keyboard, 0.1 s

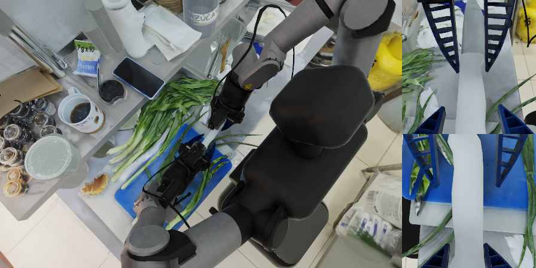R 69 822 253, -22 93 -30, -81 1 59, 30. L 23 822 192, 54 39 75, 81 1 -58, 47. Camera 1019, 0 97 26, 100 0 0

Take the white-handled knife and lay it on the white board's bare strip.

R> x30 L> d1 f1 w1 x1
